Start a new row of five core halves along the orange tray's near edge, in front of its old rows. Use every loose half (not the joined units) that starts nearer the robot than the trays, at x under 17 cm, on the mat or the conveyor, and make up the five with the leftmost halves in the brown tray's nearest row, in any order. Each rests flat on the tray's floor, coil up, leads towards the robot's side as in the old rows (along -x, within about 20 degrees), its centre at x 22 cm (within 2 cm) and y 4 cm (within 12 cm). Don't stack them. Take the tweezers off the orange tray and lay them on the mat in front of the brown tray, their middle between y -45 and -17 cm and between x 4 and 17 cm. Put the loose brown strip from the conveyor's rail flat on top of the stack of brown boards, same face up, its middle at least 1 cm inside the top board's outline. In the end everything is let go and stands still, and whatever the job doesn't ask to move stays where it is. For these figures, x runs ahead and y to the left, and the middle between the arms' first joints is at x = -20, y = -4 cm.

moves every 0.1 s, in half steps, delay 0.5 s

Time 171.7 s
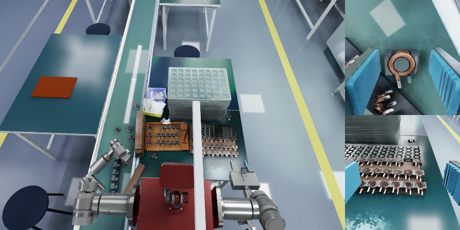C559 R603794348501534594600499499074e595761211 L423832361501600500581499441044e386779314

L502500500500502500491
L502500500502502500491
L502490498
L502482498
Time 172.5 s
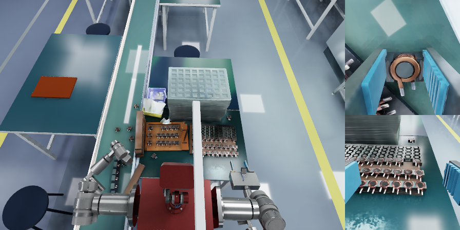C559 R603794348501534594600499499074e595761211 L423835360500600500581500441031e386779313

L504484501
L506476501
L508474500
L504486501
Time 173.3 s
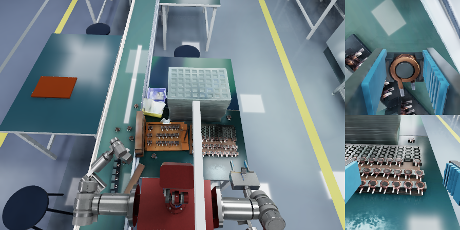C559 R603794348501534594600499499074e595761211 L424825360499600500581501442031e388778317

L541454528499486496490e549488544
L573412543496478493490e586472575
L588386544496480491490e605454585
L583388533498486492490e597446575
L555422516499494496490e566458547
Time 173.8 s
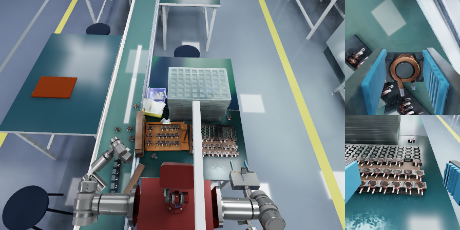C559 R603794348501534594600499499074e595761211 L425824360499600500581501441031e388777318

L520468506e526482517
L505494503
hold
hold
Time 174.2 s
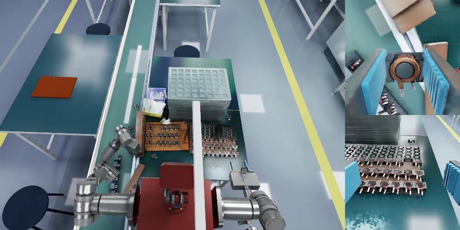C559 R603794348501534594600499499074e595761211 L440805368505600498589495454031e405771332

hold
L507504503500496500490e502498502
L527518512498488500490e509496504
L551536526494480501490e516490509
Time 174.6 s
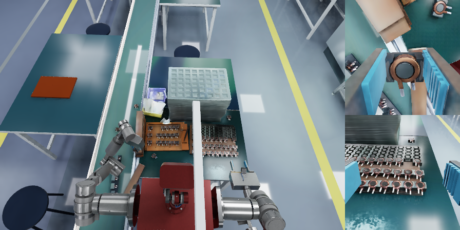C559 R603794348501534594600499499074e595761211 L446797369507600498589493455031e413767337

L565552535494472501490e523486511
L566564541499466504490e525486511
L561574542502464508490e527484512
L548574543502466508490e527484512
L533568540504470507490e525484509
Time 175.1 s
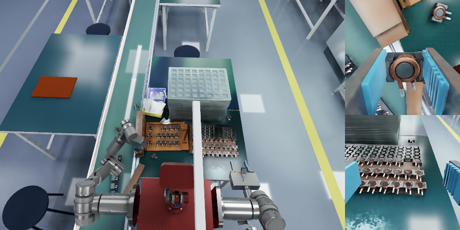C559 R603794348501534594600499499074e595761211 L448800370506600497591493460031e413766338

L521552532506476507490e518488506
L510530518505486505490e509494504
L501510506e502498502
hold
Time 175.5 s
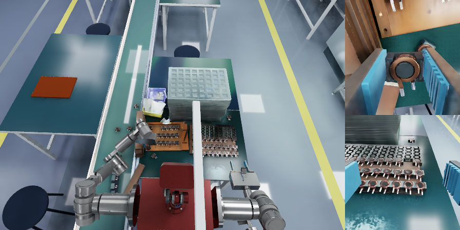C559 R603794348501534594600499499074e595761211 L463815380504600496599496488031e419763341

hold
hold
hold
L500508500
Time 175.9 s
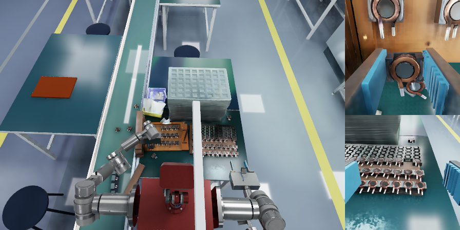C559 R603794348501534594600499499074e595761211 L467825385499600499600501503031e423761342

L500518498
L500522498
L500522500
L500514500
L500510500
L500512500
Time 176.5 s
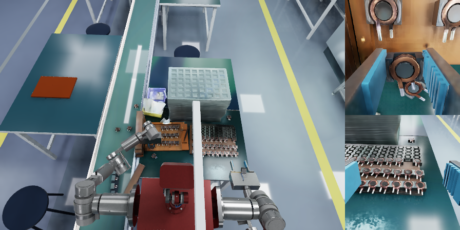C559 R603794348501534594600499499074e595761211 L467826386500600500600500503031e423761342

L500508500500502498514
L500502500500502498508
hold
hold
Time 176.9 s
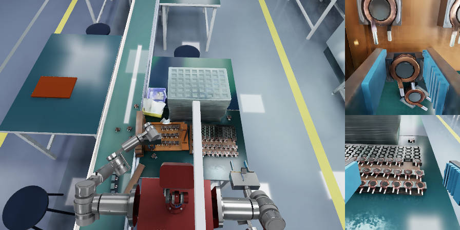C559 R603794348501534594600499499074e595761211 L467830386500600500600500503031e423762341

hold
hold
hold
L500490498
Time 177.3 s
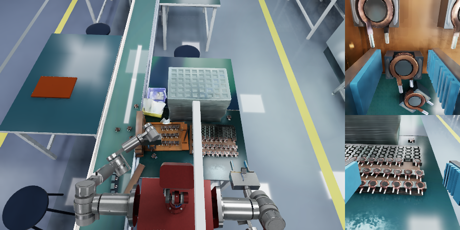C559 R603794348501534594600499499074e595761211 L467831386500600500600500502040e423762341

L500484498
L500478500
L500474500
L500480500
L500480500500500500511
L500474502500500500511
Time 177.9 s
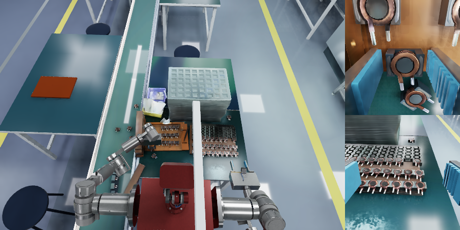C559 R603794348501534594600499499074e595761211 L467830385500600500600500502039e423762341

L500484502
hold
hold
hold
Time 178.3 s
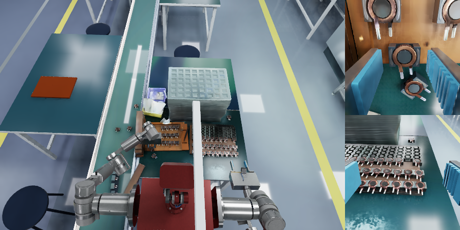C559 R603794348501534594600499499074e595761211 L467826385500600500600500502039e423761342

hold
L502502498500496500500e504500499
L507504492500486502500e511508493
L511506483500476502500e517518486
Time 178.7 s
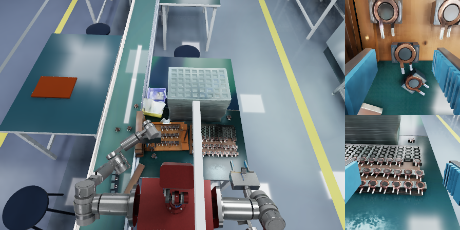C559 R603794348501534594600499499074e595761211 L467823386500600500600500502050e422760342

L513506477500466500500e520526477
L514508472500456500500e522530470
L515510468500450500500e524532468
L513508466500448500500e525534464
L509506467500448500500e525532464
L508506470500450498500e521528465
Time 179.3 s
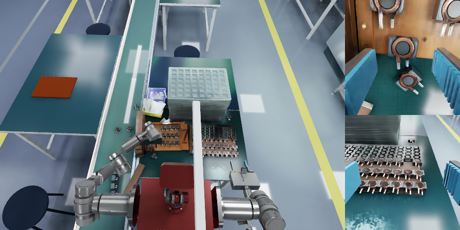C559 R603794348501534594600499499074e595761211 L468823384499600500599501513050e424762341

L504506472500456498500e518522469
L502504479500466500500e515516476
L501502487500480500500e510508488
L501500496500494500500e505502495
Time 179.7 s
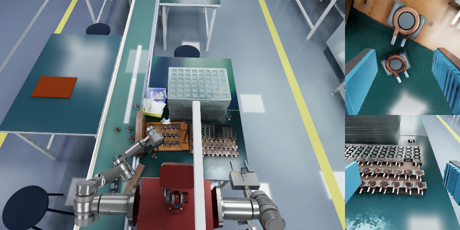C559 R603794348501534594600499499074e595761211 L471825376499600500585501553050e430769333

hold
hold
hold
hold
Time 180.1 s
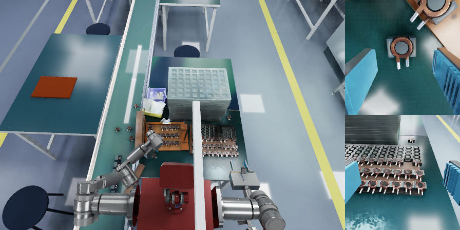C559 R603794348501534594600499499074e595761211 L472826371499600500565500576050e433774328

L502512498
L503524495
L501526494
L501524494498498500500e474498512
L502524498e469494519
L498524500
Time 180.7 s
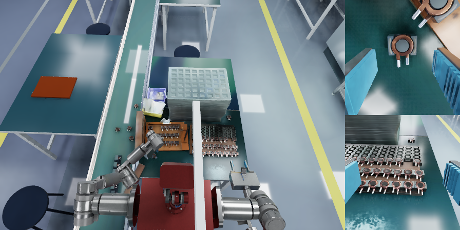C559 R603794348501534594600499499074e595761211 L472826371500600500564500577050e434774327

L498516500
L500510500
L500510500e484494512
L500506500500500500470e484494512
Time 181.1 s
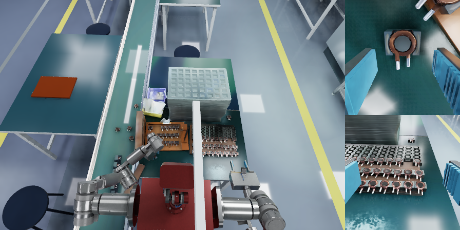C559 R603794348501534594600499499074e595761211 L473831370500600500563500577050e432775327

L498502500500502500470
L498500500500500500490
L500500500500500500492
L500500500500500500492
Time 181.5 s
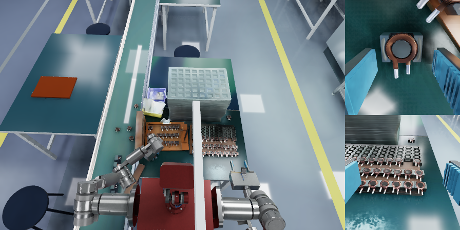C559 R603794348501534594600499499074e595761211 L473835370500600500563500577050e429775327

L500500500500500500491
L500492500
L500482500
L500476500
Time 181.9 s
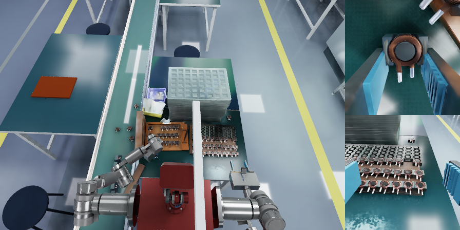C559 R603794348501534594600499499074e595761211 L473835370500600500564500577030e428774329

L502472500
L500472502e493486516
L500474502e490486519
L500472500
L500476500
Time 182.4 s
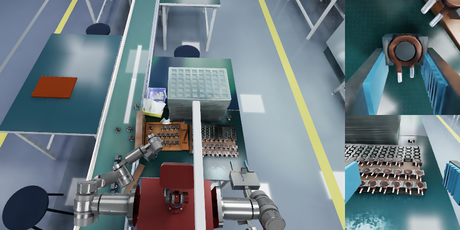C559 R603794348501534594600499499074e595761211 L472833370499600500564501577029e427774329

L500490500
hold
hold
hold
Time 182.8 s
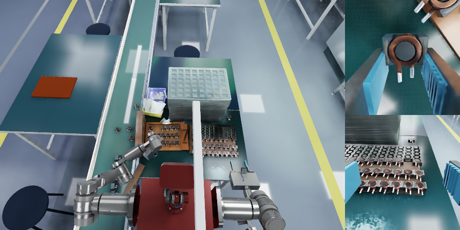C559 R603794348501534594600499499074e595761211 L473828370500600500563501577029e427772332

L502500502500504500490e500498502
L507500505500514500490e502492508
L512500510500526500490e501486514
L516502515500538500490e500480520
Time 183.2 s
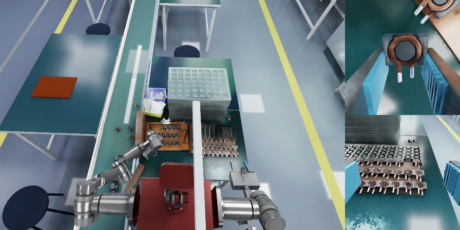C559 R603794348501534594600499499074e595761211 L472825370499600500564501577029e427771333

L516502519500544500490e501474522
L517502523500548500490e501472524
L515502523500550500490e502468526
L513500524500550500490e499468525
L510500526502546500490e501468522
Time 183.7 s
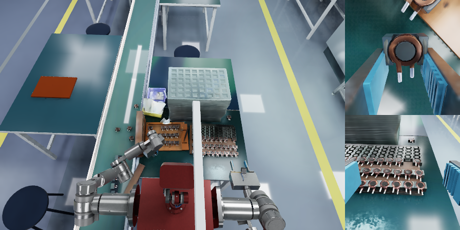C559 R603794348501534594600499499074e595761211 L475825371500600500574500567029e427768335

L508500525502540500490e500470520
L505500521500534500490e500474516
L502498516500524500490e501480512
L502498510500514500490e499488506
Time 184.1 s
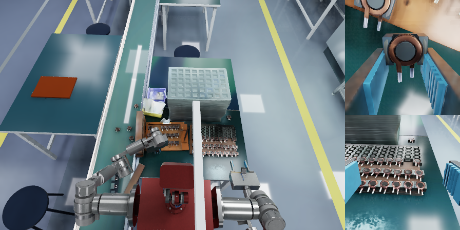C559 R603794348501534594600499499074e595761211 L478826376500600500594501535029e428762340

L501500504e498496502
hold
hold
hold
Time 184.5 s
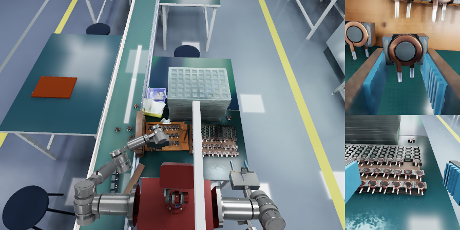C559 R603794348501534594600499499074e595761211 L480825381500600500600500507029e428756344

hold
L500508500
L498516500
L498522500
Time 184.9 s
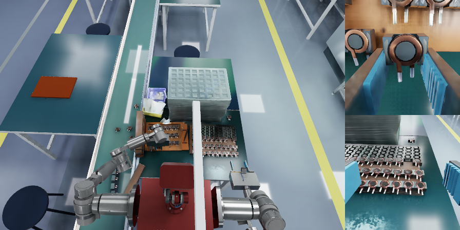C559 R603794348501534594600499499074e595761211 L480825381499600500600501503029e428755345

L500524500e510528479
L500518500e512530479
L502514498
L502508498502500498514
L500502500502500498508
hold
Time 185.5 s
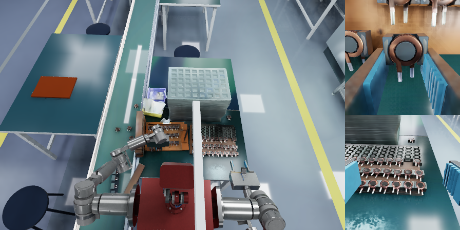C559 R603794348501534594600499499074e595761211 L479829382500600500600500502029e429756344

hold
hold
hold
hold
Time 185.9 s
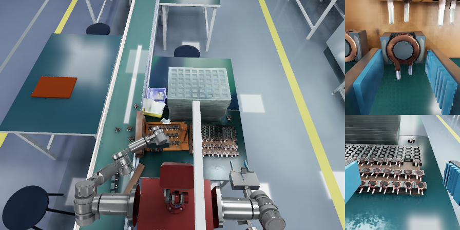C559 R603794348501534594600499499074e595761211 L480832381500600500600500502038e430760341

L500492498
L500484498
L500478500
L500474500
L500480500e510500498
L500484490e507508492
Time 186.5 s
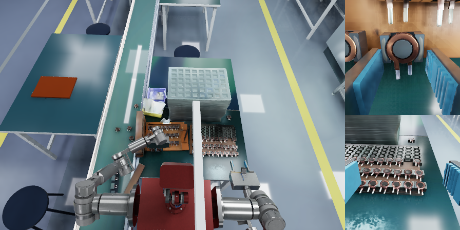C559 R603794348501534594600499499074e595761211 L480831381500600500600500502038e430760341

L498486480
L499490486
L499488486500500500509
L500484480500500500509
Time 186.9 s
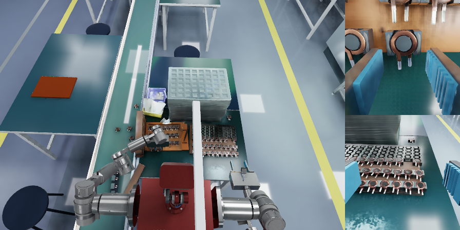C559 R603794348501534594600499499074e595761211 L479827381500600501600500502038e430759342

L499484478
L500484480
L499490488
L499490488
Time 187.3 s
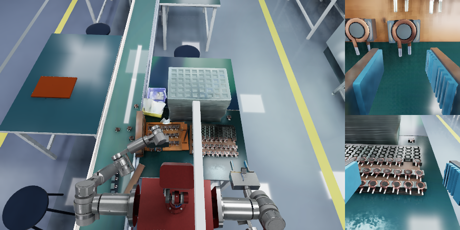C559 R603794348501534594600499499074e595761211 L479823378500600501600500502041e430761341

L498486480
L499490488
Le509504494
Le509504494
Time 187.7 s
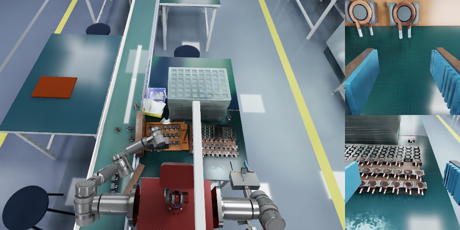C559 R603794348501534594600499499074e595761211 L479820374501600501600499502046e429762340

hold
hold
hold
L502502500500502500500e502500500
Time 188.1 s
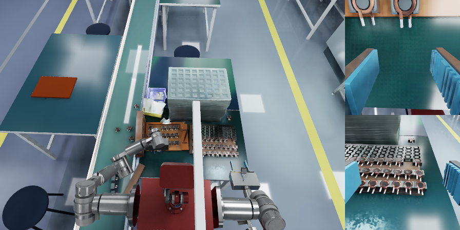C559 R603794348501534594600499499074e595761211 L479818372500600501600500502046e428763339

L510506498500508498500e503502497
L520508496501518496500e505504495
L527512494503526493500e507508492
L535516492505532493500e508510490
L543518489504536491500e510512488
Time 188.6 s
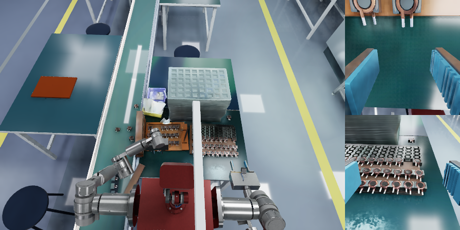C559 R603794348501534594600499499074e595761211 L479818371500600501600500502046e429764339

L550518487506542489500e509514486
L554520486508546488500e509514486
L558520483510548488500e511514483
L559516481511550485500e510516481
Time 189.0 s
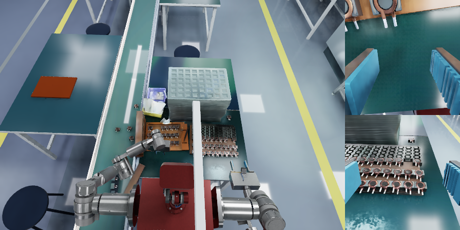C559 R603794348501534594600499499074e595761211 L484820371504600502599496486046e430765337

L563514478511552485500e510516481
L563514478513550487500e512514481
L563510478515550486500e512514481
L560508476515548486500e510514481
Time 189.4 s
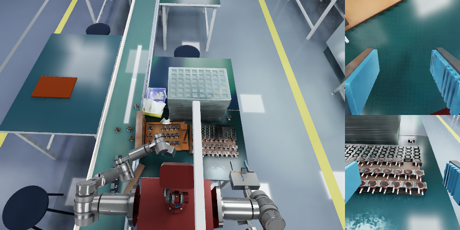C559 R603794348501534594600499499074e595761211 L495824368514599504588489454046e432768334

L556504475515544486500e511512483
L552502476516540488500e509510484
L547502479514536491500e511508485
L539500481512530491500e509508486
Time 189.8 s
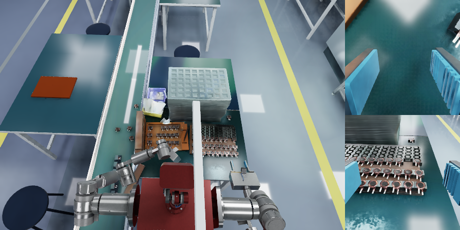C559 R603794348501534594600499499074e595761211 L509827363526596506562488422046e434771331

L531498485510524492500e504508489
L524500489509518494500e505504493
L513500493505510497500e503502495
L503500497e502500498
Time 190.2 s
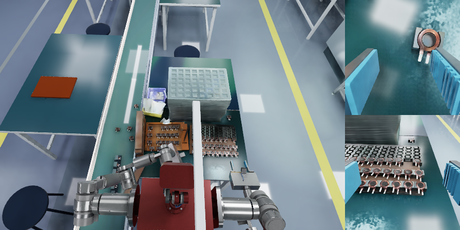C559 R603794348501534594600499499074e595761211 L520828359537593506531494405046e436774327

hold
hold
hold
hold
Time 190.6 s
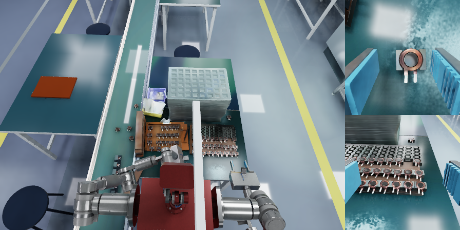C559 R603794348501534594600499499074e595761211 L526828356543590506515500401046e437775325

L505508495500496500500
L506516489500490500500
L504522491
L502526498e512514471
L500520500e514514472
L502514498
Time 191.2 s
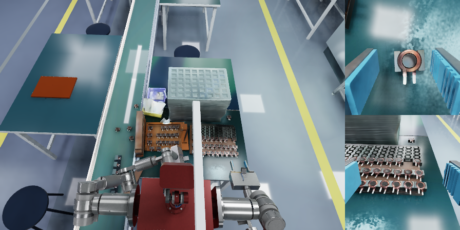C559 R603794348501534594600499499074e595761211 L527828355543590507515500401046e438775324

L500506500500500500474
L500502500500500500474
L500500500500500500491
L500500500500500500491
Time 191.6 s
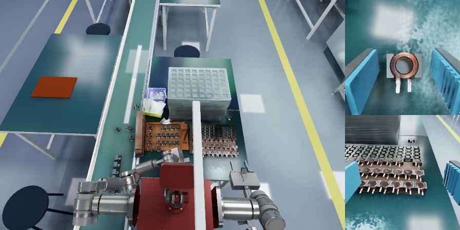C559 R603794348501534594600499499074e595761211 L528833354543590508518501402046e439778320

L500500500498500500491
L500492500
L500482500
L500476500
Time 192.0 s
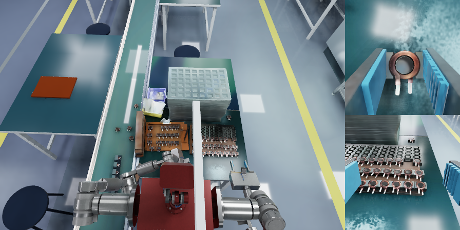C559 R603794348501534594600499499074e595761211 L528834354543590508518500402030e439778319

L500472500e509500494
L500474500e511500493
L502476500
L500474500
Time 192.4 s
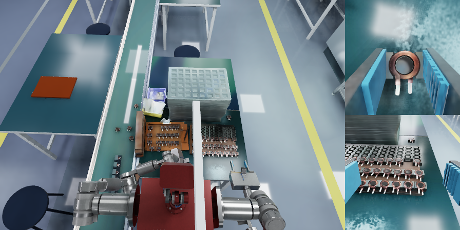C559 R603794348501534594600499499074e595761211 L527834354542590508518500402031e440778319

L500472500
L500472500
L502472500
L502482500
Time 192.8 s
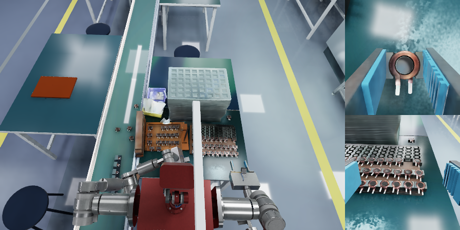C559 R603794348501534594600499499074e595761211 L527828354542590507518500402031e441778319

L500482500
L500476500
L502478500
L500488500e495494513
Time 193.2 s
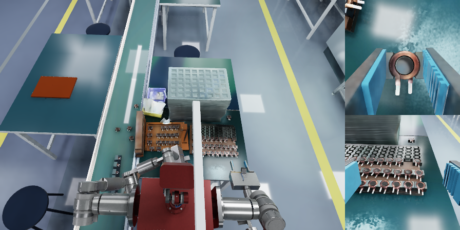C559 R603794348501534594600499499074e595761211 L527822354542590508518500402031e443776320

Le492496510
hold
hold
hold
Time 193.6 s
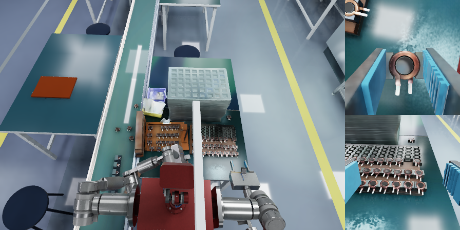C559 R603794348501534594600499499074e595761211 L527818354542590508518500402031e444775321

L498502500e500500500
L493506508498490502490e498502500
L485510518497480505490e498500500
L477512526497472505490e496502501
